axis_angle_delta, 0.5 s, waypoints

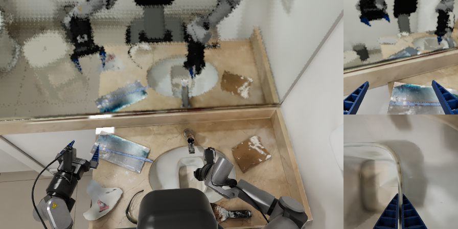R 357 -191 -26, 29 7 -95, 1 -100 -7, 4. L 443 311 216, 93 -26 -26, -27 -96 -1, 101. Camera 17 -22 1259, 46 -2 -89, -6 -100 -1

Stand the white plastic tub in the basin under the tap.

right position: 0.0 0.0 0.0; rotation: -0.15 -0.69 0.71 0.6; gripper: 3.0
